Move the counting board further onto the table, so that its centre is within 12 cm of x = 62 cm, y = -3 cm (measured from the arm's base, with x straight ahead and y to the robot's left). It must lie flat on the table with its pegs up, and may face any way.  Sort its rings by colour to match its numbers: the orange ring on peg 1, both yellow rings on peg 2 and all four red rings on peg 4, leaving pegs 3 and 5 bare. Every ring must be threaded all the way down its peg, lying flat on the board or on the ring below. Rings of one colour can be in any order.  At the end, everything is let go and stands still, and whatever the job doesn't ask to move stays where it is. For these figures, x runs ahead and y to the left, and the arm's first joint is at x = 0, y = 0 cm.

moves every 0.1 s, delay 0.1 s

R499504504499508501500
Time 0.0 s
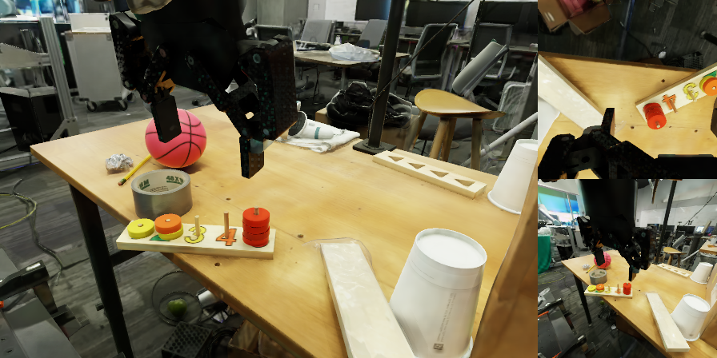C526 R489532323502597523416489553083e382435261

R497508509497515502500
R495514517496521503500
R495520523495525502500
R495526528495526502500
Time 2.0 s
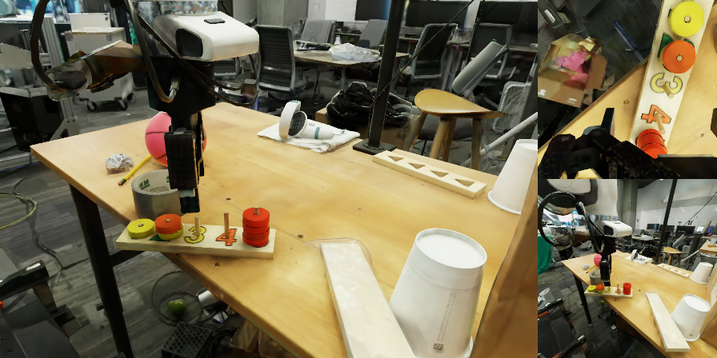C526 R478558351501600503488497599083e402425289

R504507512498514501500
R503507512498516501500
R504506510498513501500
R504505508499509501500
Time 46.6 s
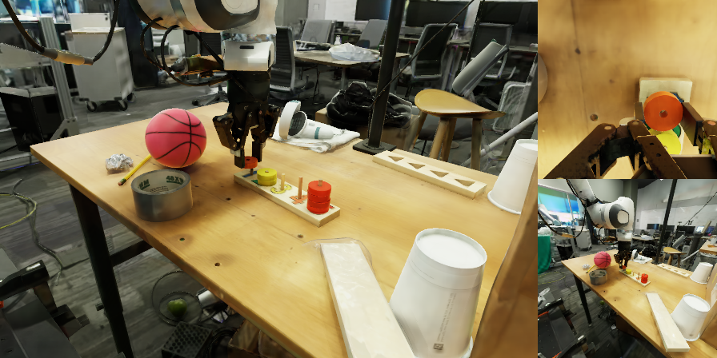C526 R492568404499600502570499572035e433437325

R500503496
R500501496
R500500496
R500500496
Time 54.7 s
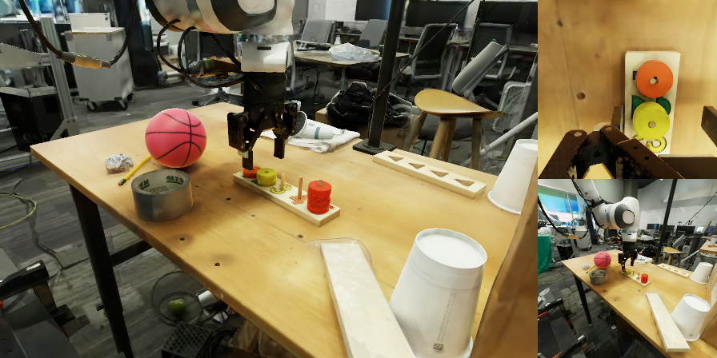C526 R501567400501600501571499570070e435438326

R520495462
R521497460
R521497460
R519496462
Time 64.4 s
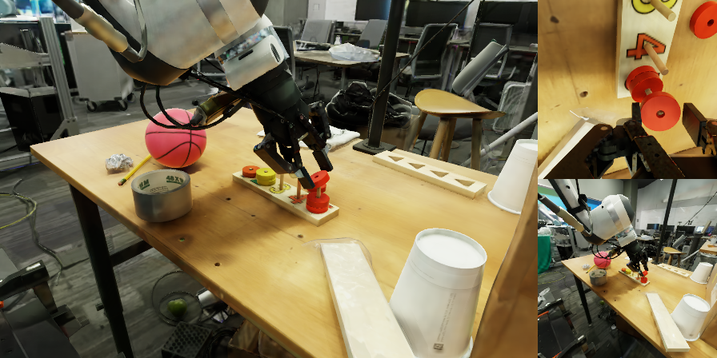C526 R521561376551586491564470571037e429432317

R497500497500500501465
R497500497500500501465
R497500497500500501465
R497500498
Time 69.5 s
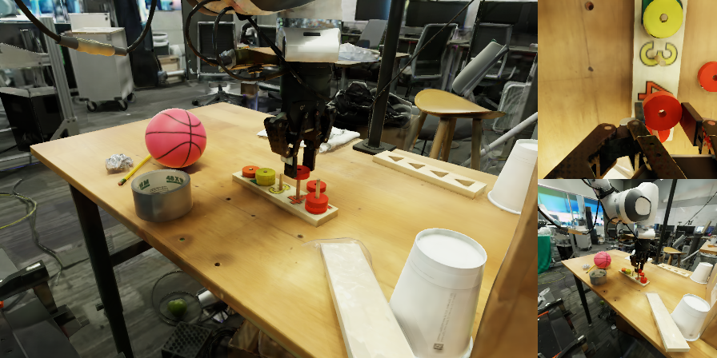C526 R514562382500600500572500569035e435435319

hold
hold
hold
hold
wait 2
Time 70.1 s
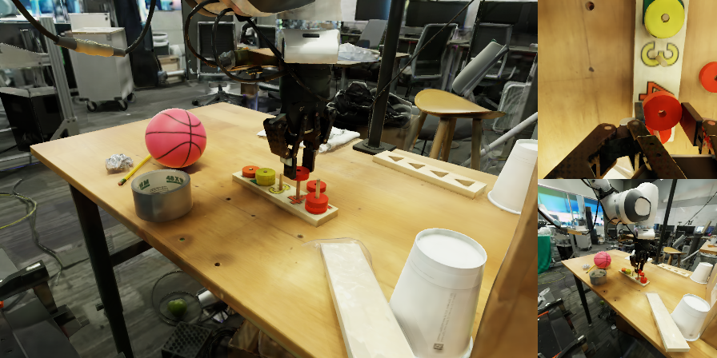C526 R514562382500600500572500569035e435435319

hold
hold
hold
R500500501
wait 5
R501501501
R501502501
R501503501
R501505500
R501506500
R501507500
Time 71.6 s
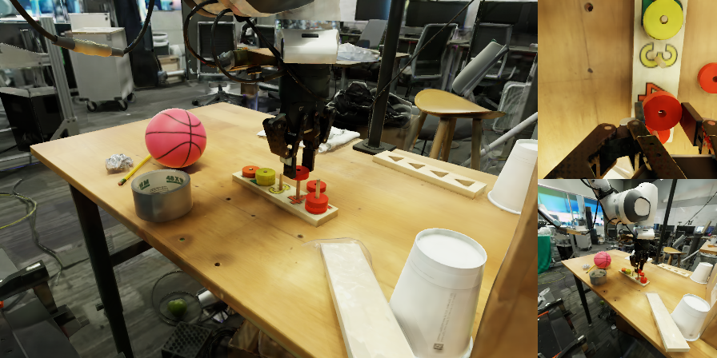C526 R514562382501600501572499569035e435435319

R502507500
R502507501
R502506501
R503506501
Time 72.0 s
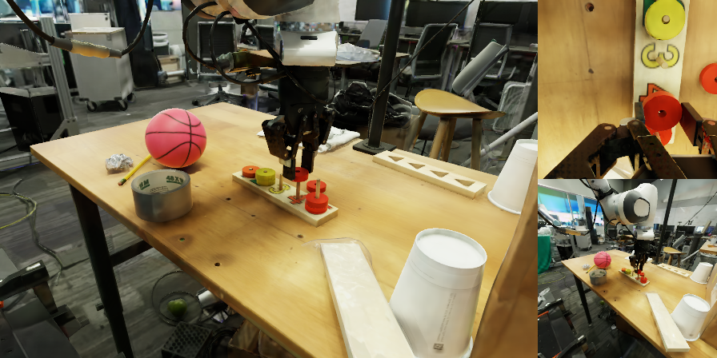C526 R514563382501600501572499569035e435435319

R503506501
R503506501
R503506501
R503505501
R503505501
R503505501
R502505501
R502505501
R502505501
R502505501
R502501501
R502497501
R501495500
R501492499
R499492499
R499491498
R498491499
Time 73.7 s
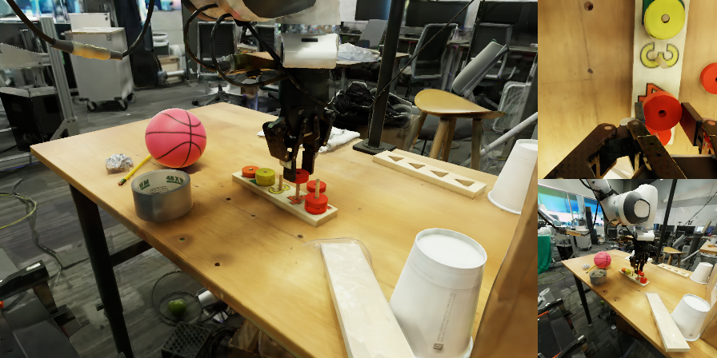C526 R514563382501600501572499569035e435435319

R498491499
R498491499
R498491499
R499491499
R499491498
R498491498
R498492498
R497494497
R497497497
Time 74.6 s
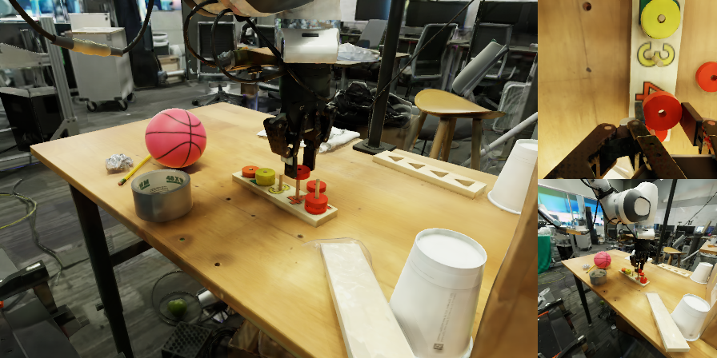C526 R514562382501600501572498569035e434435318

R497499497
R498501498
R499502498
R499502499
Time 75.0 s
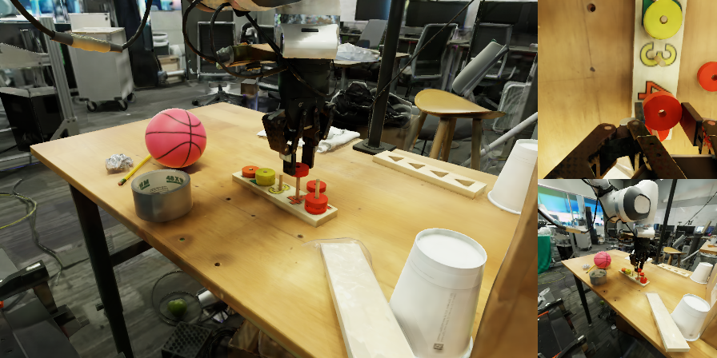C526 R514561382500600501572499569035e434434318

R500502499
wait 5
R502503501
R503505502
R502505502
R503505502
R503504502
R503504502
R503504502
R503504502
R503504502
R503503502
R503502503
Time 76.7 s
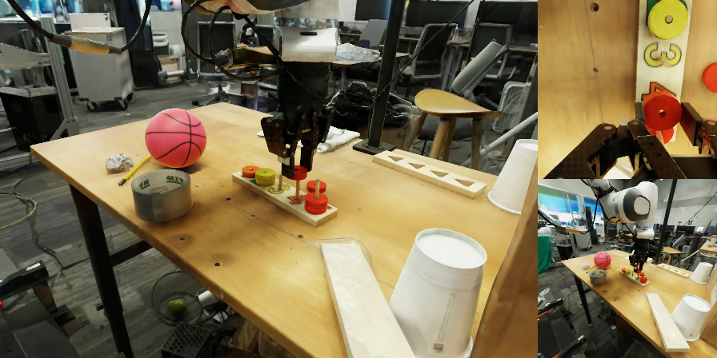C526 R513562381500600500572500569035e434434318

R503501502
R502500502
R502499502
R502499501
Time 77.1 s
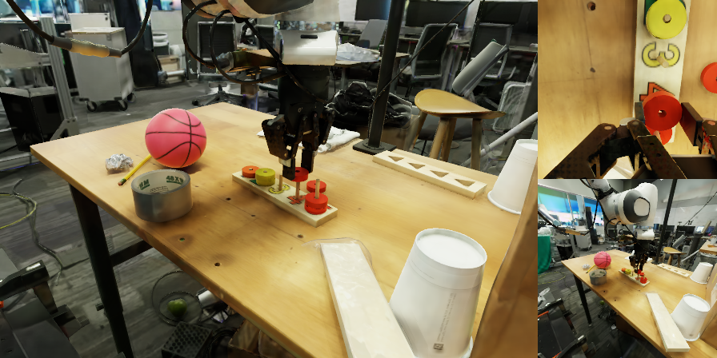C526 R513563382500600501572499569035e434435319

R501499501
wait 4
R500501500
hold
R500502500
R500503500
R500503500
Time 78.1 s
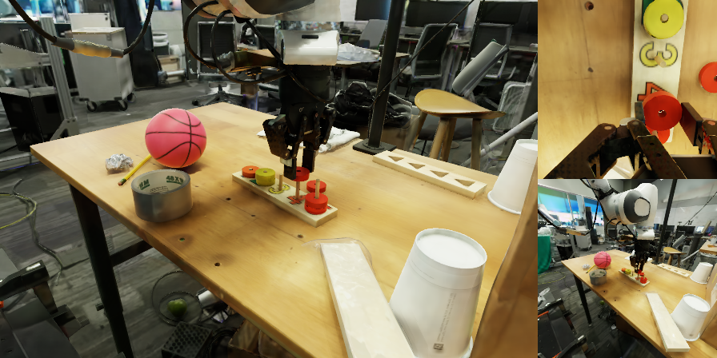C526 R514563382501600501572499569035e435435319

R500504500
R500504500
R500504500
R500503501
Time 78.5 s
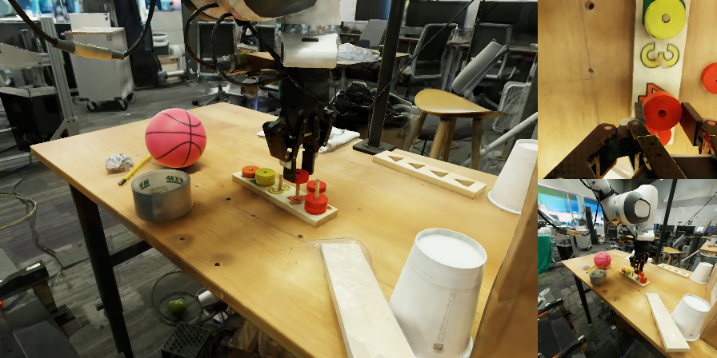C526 R514564382500600500572500569035e435435319

R500502501
hold
hold
hold
hold
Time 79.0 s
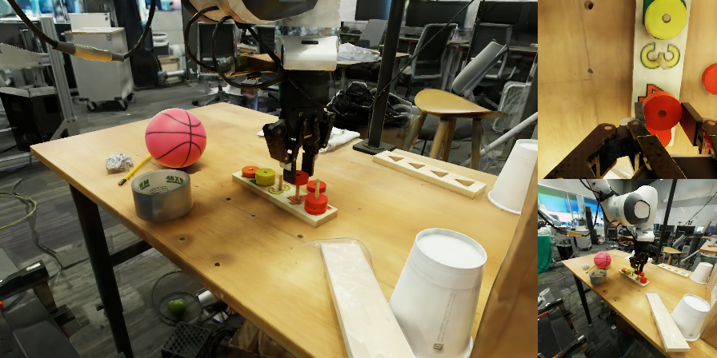C526 R514564382500600500572500569035e435435320

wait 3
R499504500
R499508500
R499513499
R499516499
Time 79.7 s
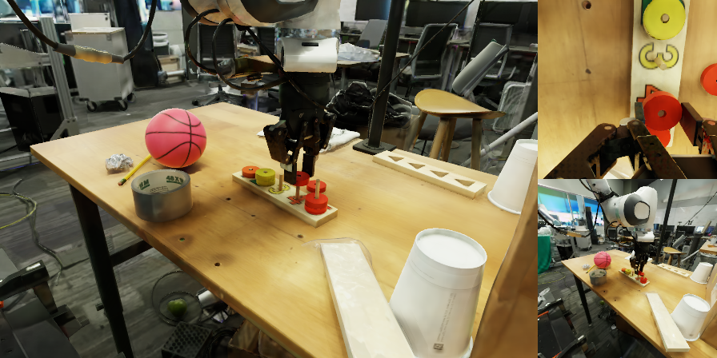C526 R514565382501600500572499569035e436436320

R499514499
R498512499
R498510499
R498509499
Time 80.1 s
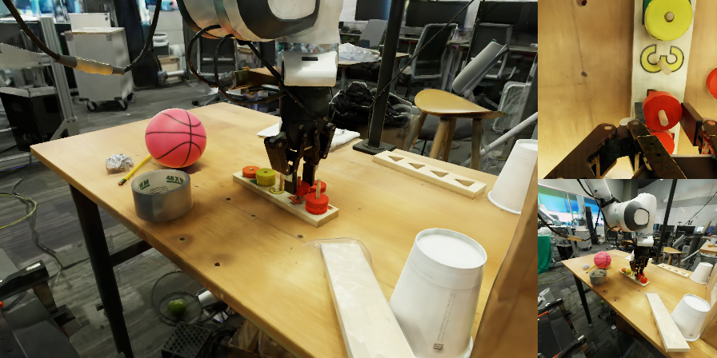C526 R514569382501600500572499569035e437437322

R498508500
R497508500
R497509500
R497506500501501500514
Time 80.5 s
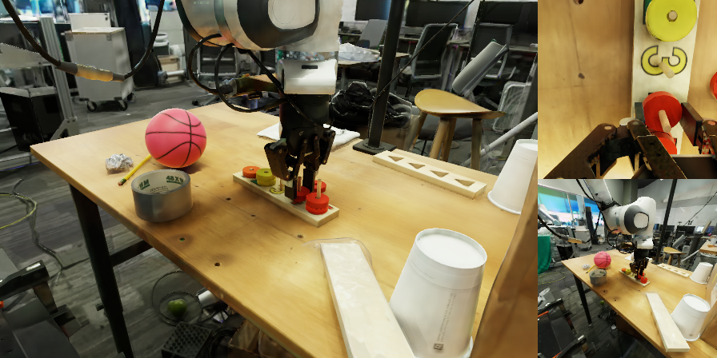C526 R515572382501600500572499569035e438438323

R497504499501501501513
R497502499501501501513
R497500499501501501507
R497500499
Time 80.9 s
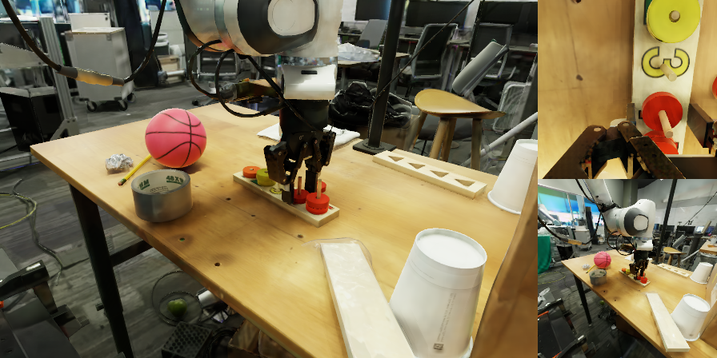C526 R515573382501600500572499570048e439439323

R497500499
R497500499
R497499499
R498499499
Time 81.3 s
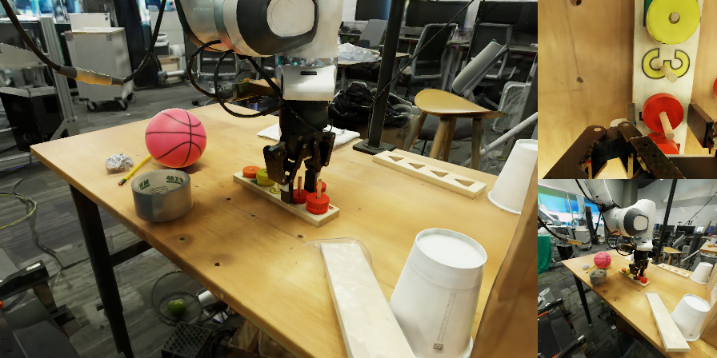C526 R514573382501600500573499569048e439439323

R499499499
R499498499
R499498499
R499498499
R499498499
R499498499
R499498499
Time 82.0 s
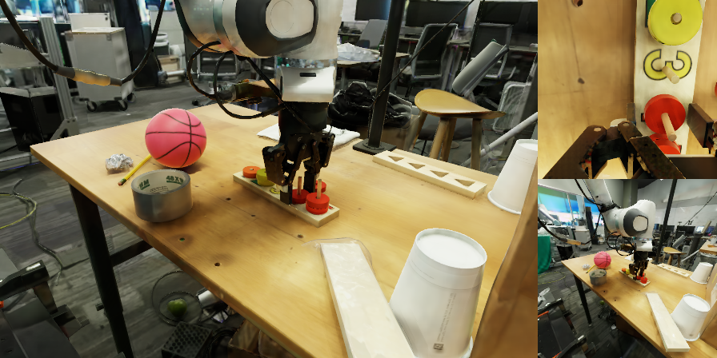C526 R514574382500600501573499569048e439439323

R500498500
hold
hold
hold
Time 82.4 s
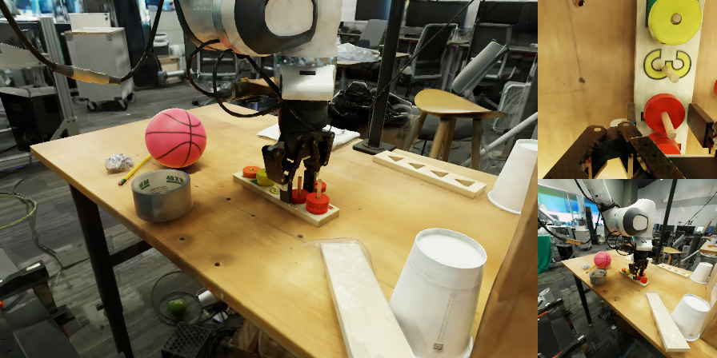C526 R514573382501600501572499569048e439438323

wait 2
R500494500500500500508
R500487500500500500508
R500475499500508500506
R499465499499517500500
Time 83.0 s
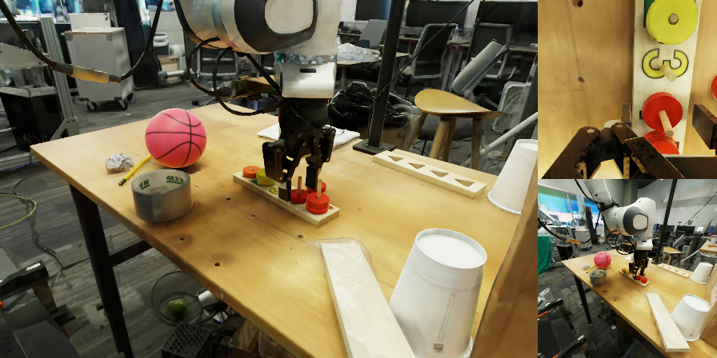C526 R514572382501600501573498569056e438438322

R500461503499524501500
R502460509499528501500
R509472522498529501500
R516484532498530502500
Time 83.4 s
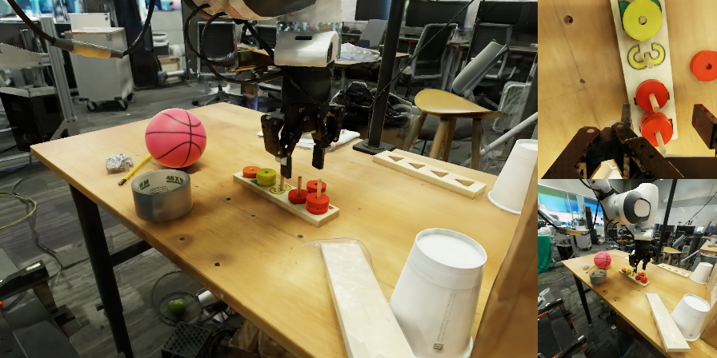C526 R515561383502600502585497552056e435435320

R522496539498530502500
R526506543497530502500
R524521536497531502500
R520532528497531502500
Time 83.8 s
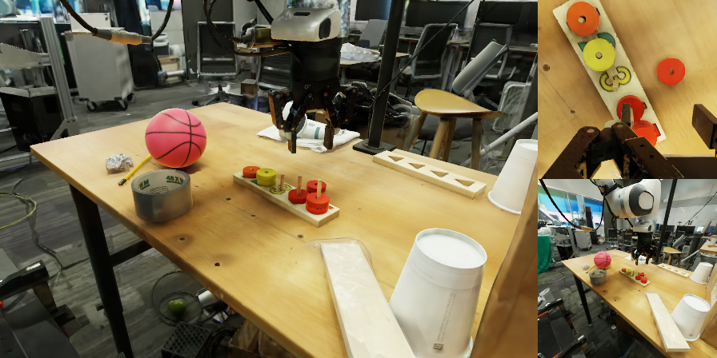C526 R519556392502600503597497526056e436437323

R514540518497530502500
R510539512497528501500
R509530509497522500500
R508525509498515499500
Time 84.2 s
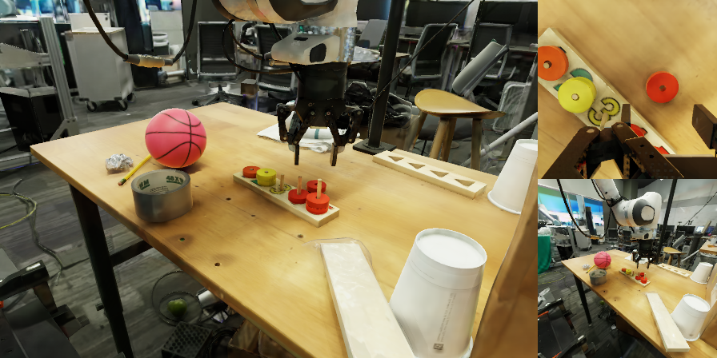C526 R522566395500600501600500498056e440442330

R508521510499509499500
R507519509499505499500
R507518509499503499500
R507516509499503499500
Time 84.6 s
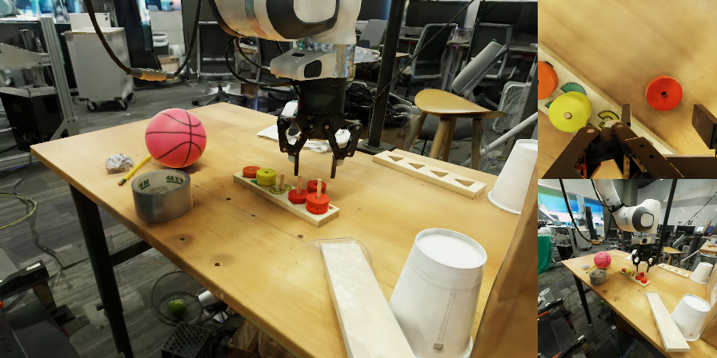C526 R522570395500600500600500491056e441445332

R507516509499503499500
R507516509
R507516509
R506514509
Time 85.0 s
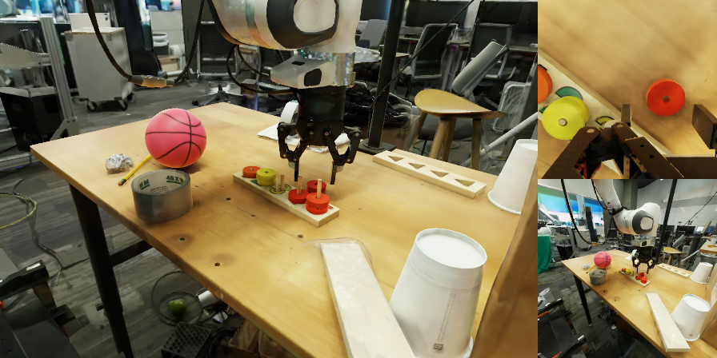C526 R522573395500600500600500490056e442446333

R506511509
R506508509
R506507509
R506506509
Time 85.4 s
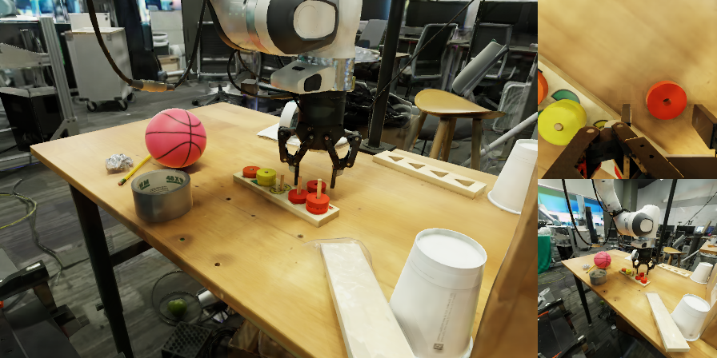C526 R522575395500600500599500490056e443447334

R505506508
R504505505
R502504502
hold
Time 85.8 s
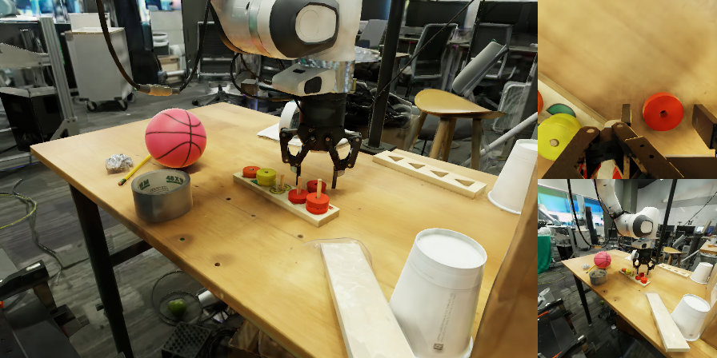C526 R523576397500600500599499488056e444449336

hold
R500498499
R499497499
R499498499
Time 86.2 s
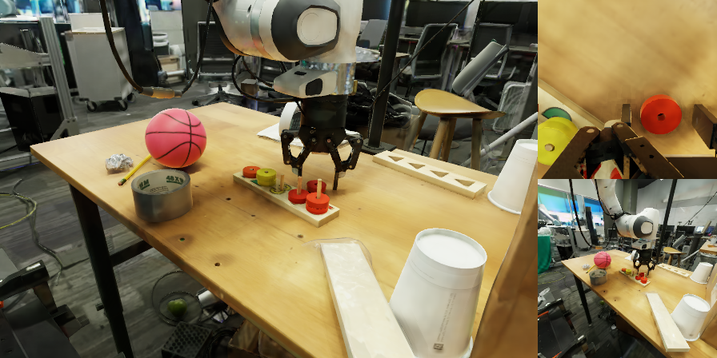C526 R524577398501600499599499488056e444449336

R498498499
R498498499
R498498499
R498498499
R498498498
R498498498500499500460
R498498498500499500460
R498498498500499500460
R498499498500499500460
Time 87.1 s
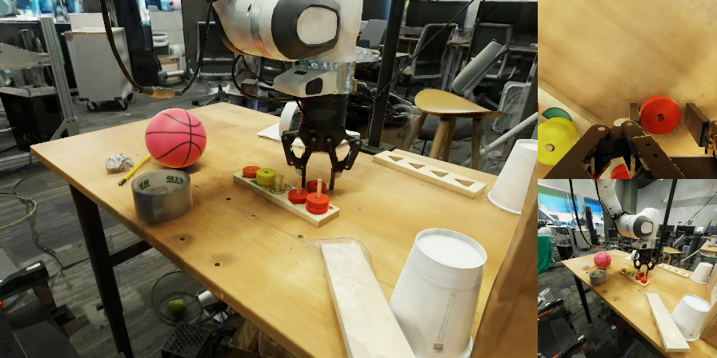C526 R524577398501600499599499488039e444449336

R498500498500499500465
R498500498500499500465
R499500498500499500465
hold
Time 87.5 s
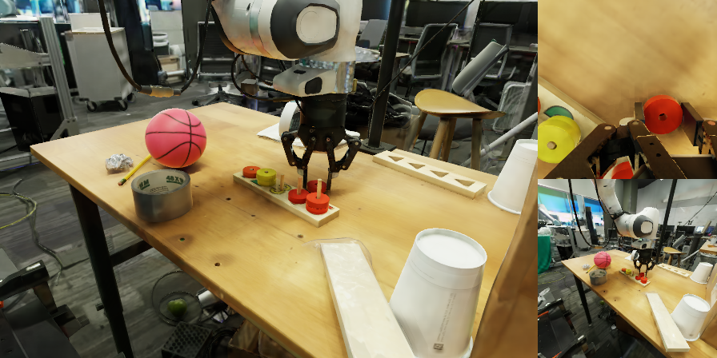C526 R524576397501600499599499488035e444449336

hold
hold
hold
R501497500
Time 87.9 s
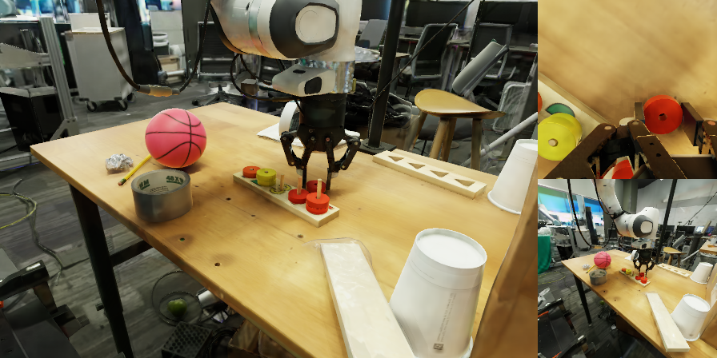C526 R523576397501600499599499489035e443449336

R501493500
R501486500
R501481499
R500476498499492500490
R498473497499484501490
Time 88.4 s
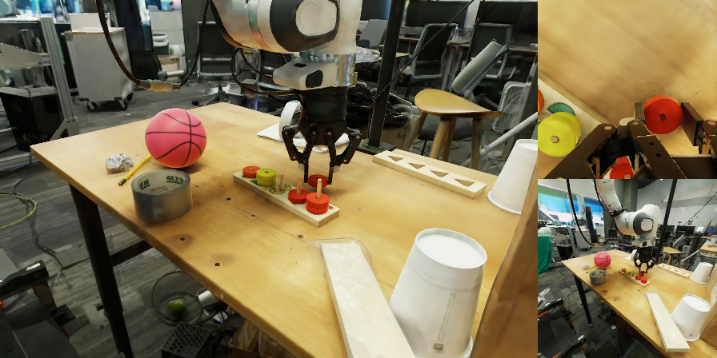C526 R524573398502600501599498490035e443447335

R497471496498477501490
R496471495498474502490
R496471495498473502490
R496472495498473502490
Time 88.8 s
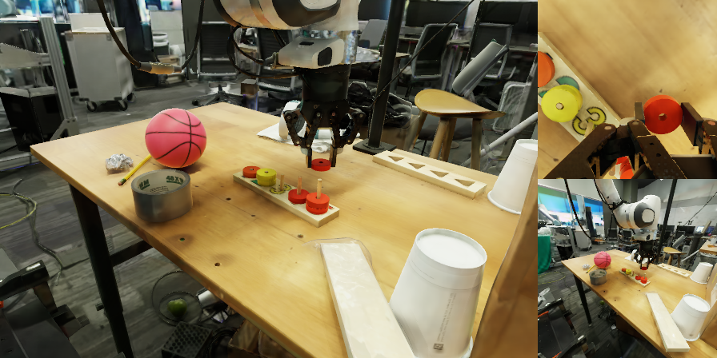C526 R525565398503600501599497512035e441444332

R492477489498473502490
R488481483498472502490
R483489476498472502490
R480494471498472503490
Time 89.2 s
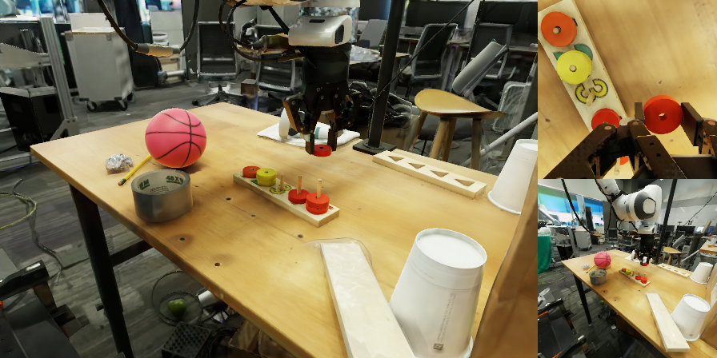C526 R524558396503600502592496539035e439441328

R479497468498472502490
R480498469499473502490
R485498477500480501490
R487499481500489500490
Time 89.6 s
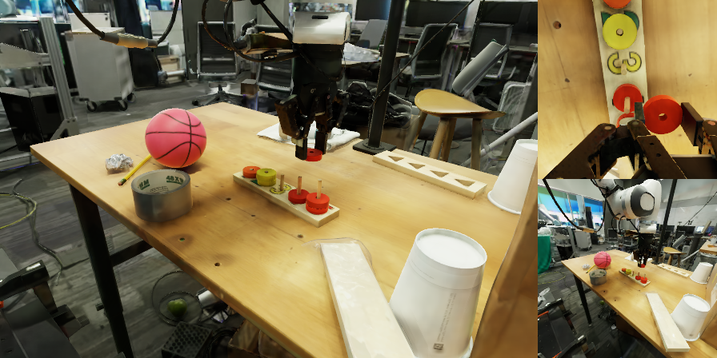C526 R518557388500600500578499563035e436437322

R489500484500495499490
R490501485
R493501489
R496503492
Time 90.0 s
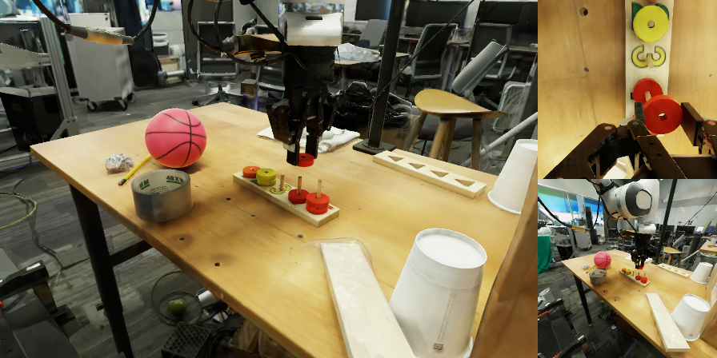C526 R515558384501600501573499568035e433434319

R499505494
R501507496
R502507497
R503508498
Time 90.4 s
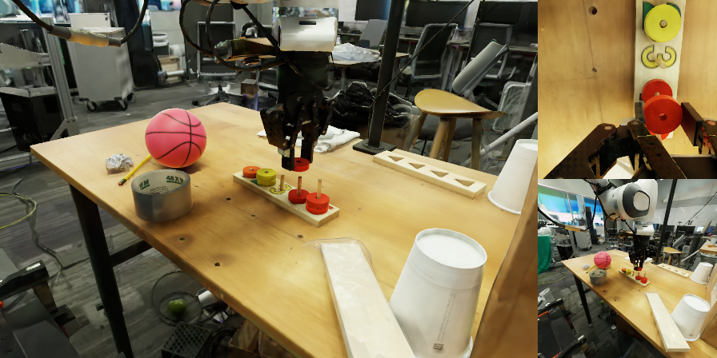C526 R513559382501600501573499569035e432434318

R504508499
R504507500
R505505500
R506504501
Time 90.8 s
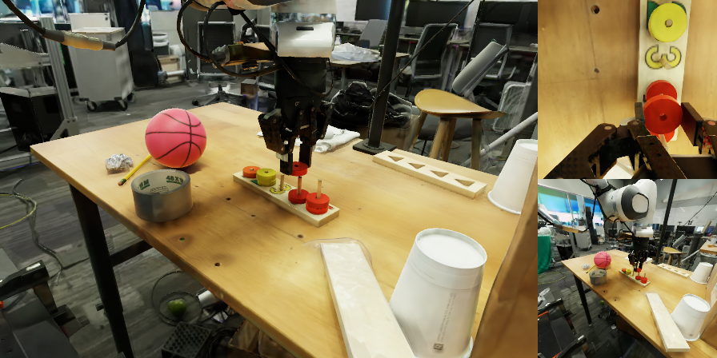C526 R512560381501600501573499569035e432434318

R506504501
R506503501
R506503501
R505504502
R505504502
R504503503
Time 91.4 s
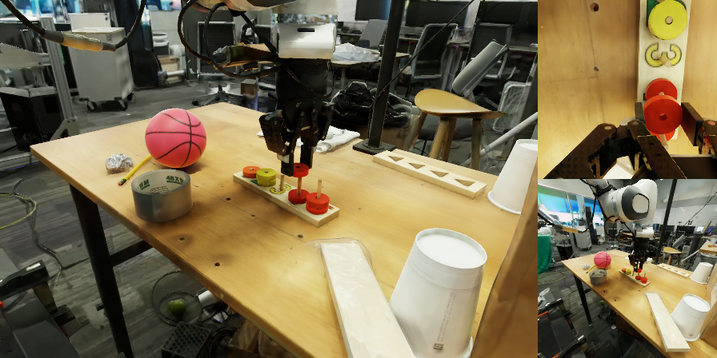C526 R513561381501600501573499568035e433434318

R503502503
R503500503
R502499502
hold
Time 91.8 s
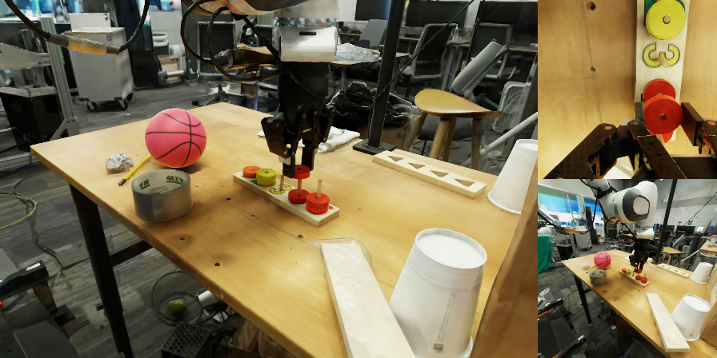C526 R514562381501600501573499569035e433434318

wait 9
R499502500
R500505502
R501505502
R501504502
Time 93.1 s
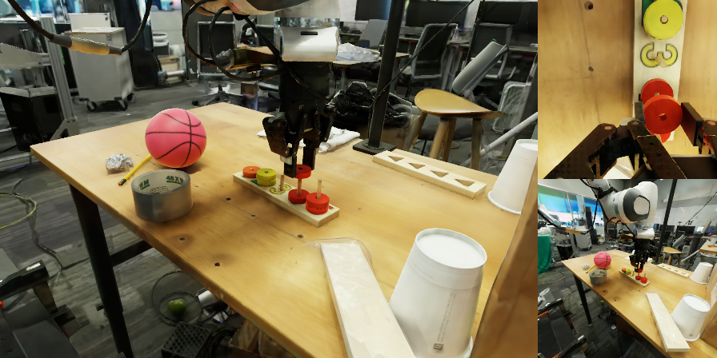C526 R514562382501600501573499569035e434434319

R501503503
R501501503
R501501503
R501501503
R501501503
R501501503
R501501502
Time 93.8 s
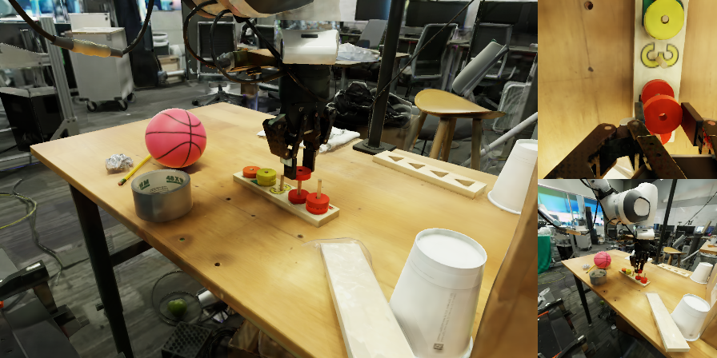C526 R514562382501600500573499569035e434435319

hold
hold
hold
hold
R499500501
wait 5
R500500501
R500501501
R500502501
R500503501
R500504501
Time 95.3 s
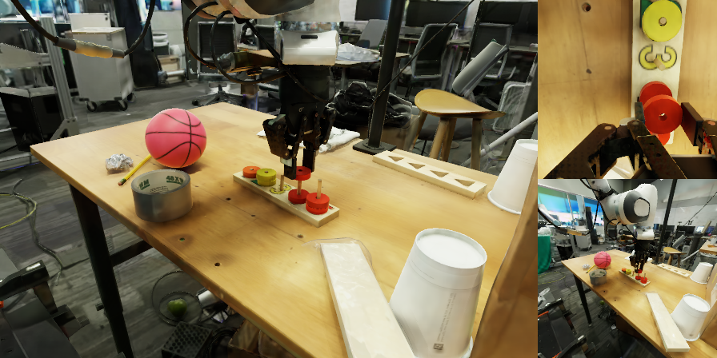C526 R514563382501600500573499569035e434435320

R501505500
R501506500
R501506500
R500505500
R500503500
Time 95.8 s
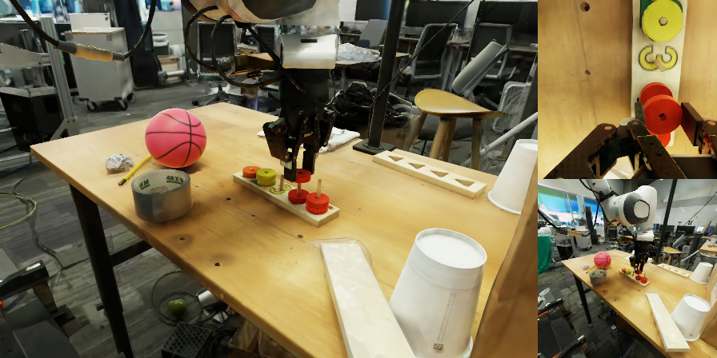C526 R514564382501600500573499569035e435435320

hold
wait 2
R500505500
R500509500
R500512499
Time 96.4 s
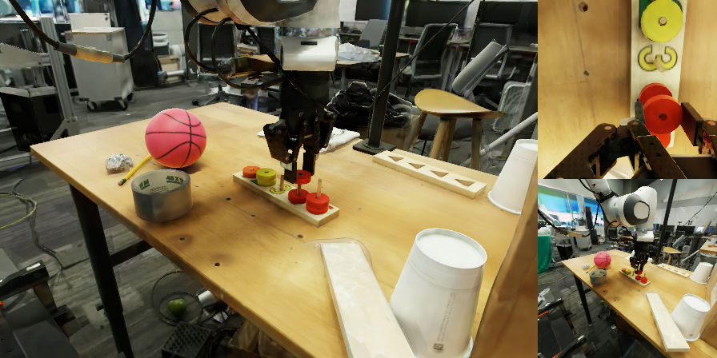C526 R514565383501600500573499568035e435436321

R499513499
R499513499
R499511499
R498510499
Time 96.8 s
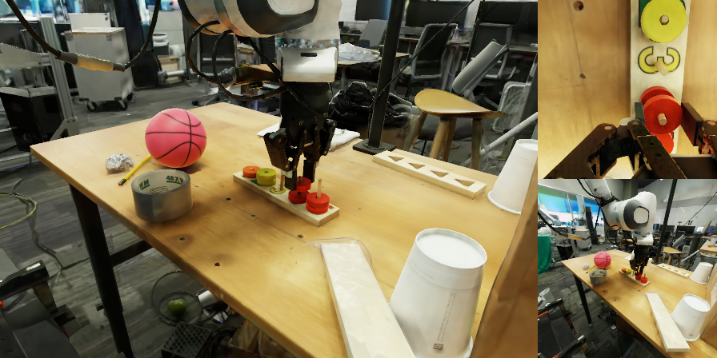C526 R515568383501600500573499568035e436437322

R498509499
R498507499500499501514
R498504499500499501513
R498502499500499500513
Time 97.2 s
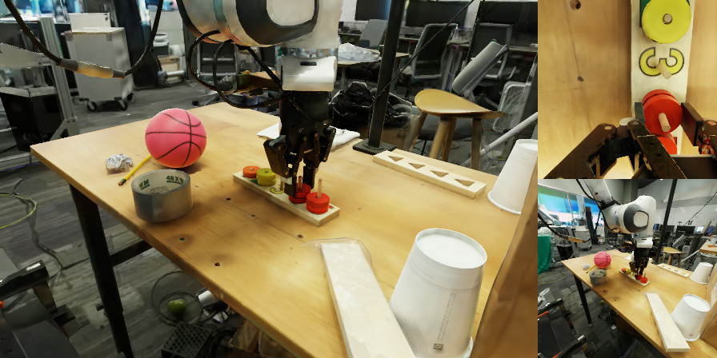C526 R514571383501600500574499568038e437438323

R499500500501498500507
hold
hold
R498500499
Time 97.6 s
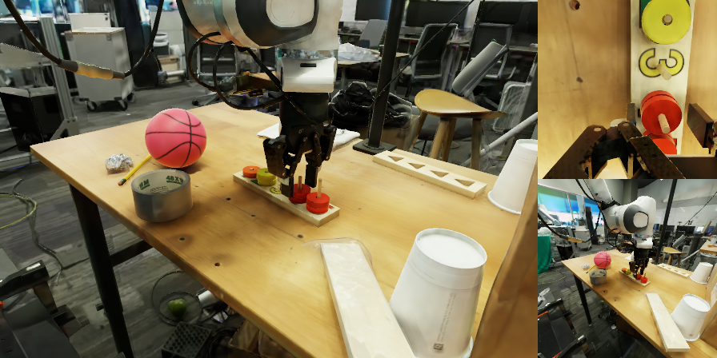C526 R514571383501600500573499568048e437438323

R499500498
hold
hold
hold
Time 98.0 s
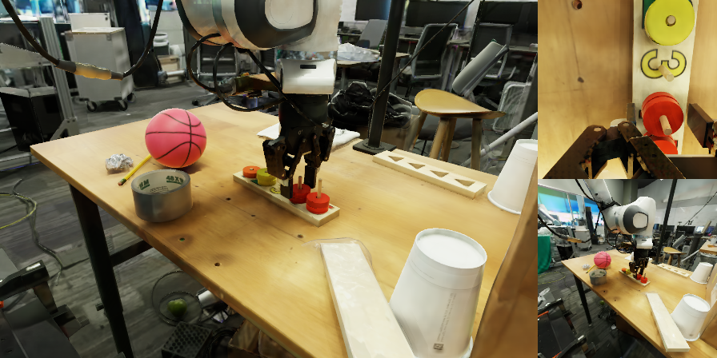C526 R514571383501600501572499569048e437438323

hold
hold
hold
hold
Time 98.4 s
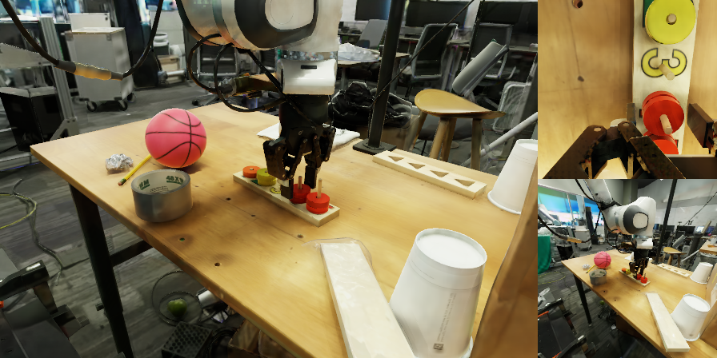C526 R514571382501600501572499569048e438438323

R499498500
R499498500
R499498500
hold
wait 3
